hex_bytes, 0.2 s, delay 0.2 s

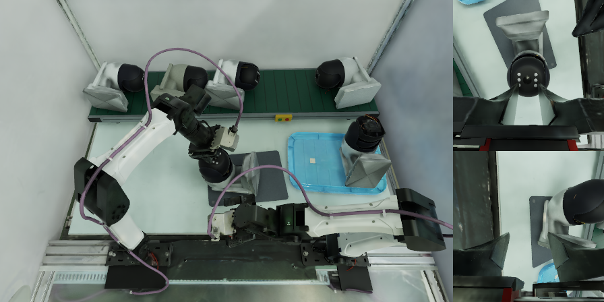R 10 840 273, -62 69 37, -4 -50 86, 77. L -61 759 436, 54 83 -9, -26 7 -96, 37. Camera 951, -2 86 51, 100 2 0

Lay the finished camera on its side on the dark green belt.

7F98277F08DA75467C1E57577BF75493185968100C
